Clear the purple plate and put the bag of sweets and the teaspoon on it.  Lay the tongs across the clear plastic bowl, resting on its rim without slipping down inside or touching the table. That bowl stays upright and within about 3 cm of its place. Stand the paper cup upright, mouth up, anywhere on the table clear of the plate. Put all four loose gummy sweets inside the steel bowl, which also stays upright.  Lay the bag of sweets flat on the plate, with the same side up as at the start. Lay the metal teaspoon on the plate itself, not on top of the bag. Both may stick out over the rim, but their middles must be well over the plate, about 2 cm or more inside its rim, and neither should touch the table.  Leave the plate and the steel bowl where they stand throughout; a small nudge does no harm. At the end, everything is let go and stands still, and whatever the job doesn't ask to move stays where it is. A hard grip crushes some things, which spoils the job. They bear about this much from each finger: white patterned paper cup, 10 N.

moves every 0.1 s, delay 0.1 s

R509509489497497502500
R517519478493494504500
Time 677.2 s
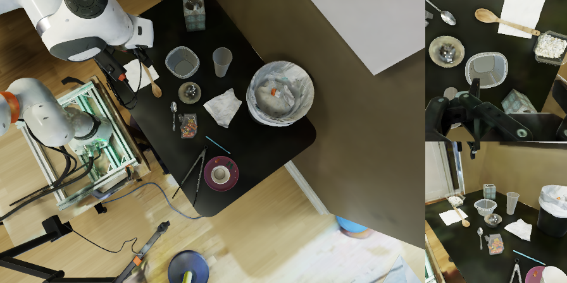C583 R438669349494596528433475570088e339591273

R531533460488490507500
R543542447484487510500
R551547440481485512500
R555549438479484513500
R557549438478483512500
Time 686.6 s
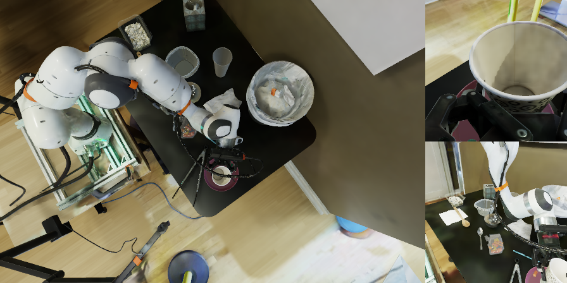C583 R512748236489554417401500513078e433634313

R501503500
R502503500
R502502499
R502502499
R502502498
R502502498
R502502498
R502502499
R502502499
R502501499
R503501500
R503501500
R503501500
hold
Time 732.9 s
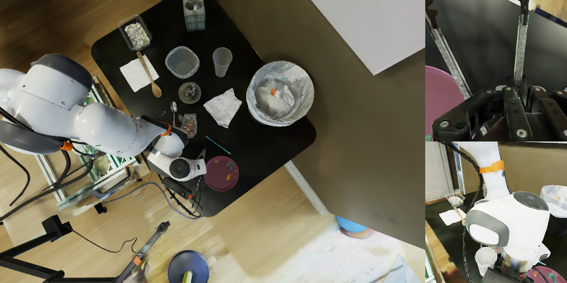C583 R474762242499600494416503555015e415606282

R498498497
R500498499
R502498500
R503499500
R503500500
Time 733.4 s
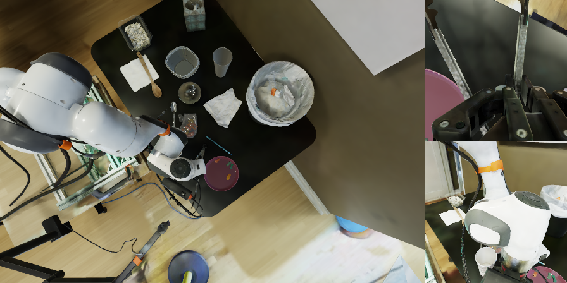C583 R473761241497600493415501553015e415606282

R502500499
R502501499
hold
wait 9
R503482503
R505461506
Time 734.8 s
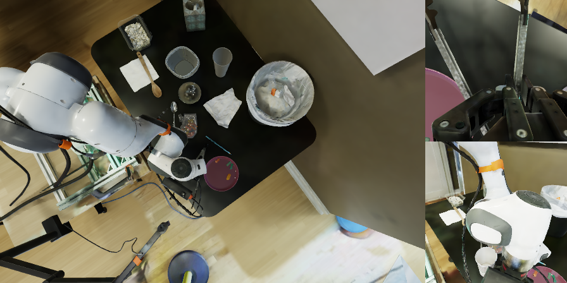C583 R473761241497600493416501554015e414605283

R506439513
R506423521
R499422542501502498490
R491428559502504498490
R478447579502506498490
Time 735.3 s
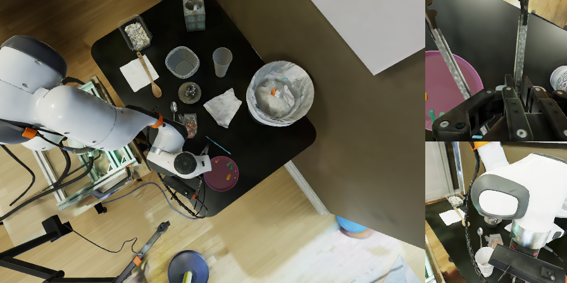C583 R478742246496600492416501555015e403597287

R470464592502507499490
R464477597502508499490
R463483599503508498490
R463486598503509498490
R463487596503510498490
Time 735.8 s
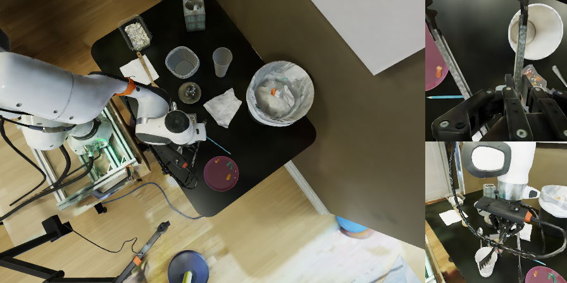C583 R471731278496600493422501563015e386589292

R463489594502511498490
R463491593502512498490
R462495592502513498490
R462498591502514498490
R462500591503515499490
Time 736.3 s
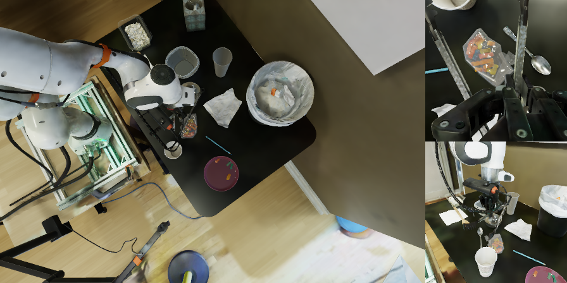C583 R461729313497600494432502573015e377587296

R462502591504516499490
R464503591504517499490
R466506591504517499490
R475509593504518498490
R484512597505519498490
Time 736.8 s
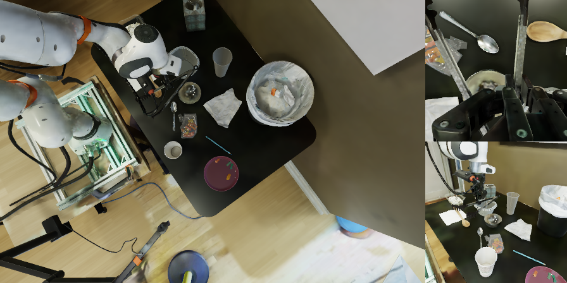C583 R448729347497600495448503585015e376587302

R501516598506520499490
R514520598507521499490
R529524591508522500490
R538528585508521500490
R533534566506517500490
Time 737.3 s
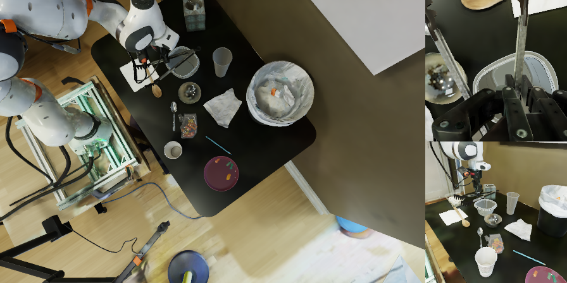C583 R449732379501600501470499595015e385592314

R526539550504512500490
R515543532501508501490
R508544520499504501490
R505538513
R504531509499501500490
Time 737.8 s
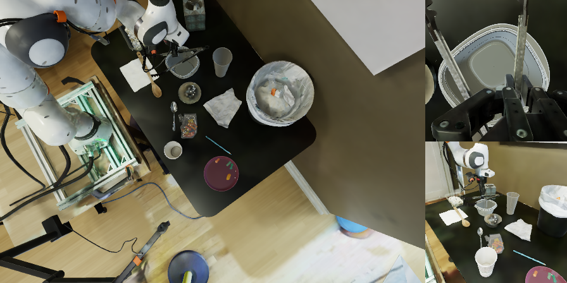C583 R456745392499600502483498598015e397602327

R503524507
R503520507499500499490
R503513507
R502508507
R502504506
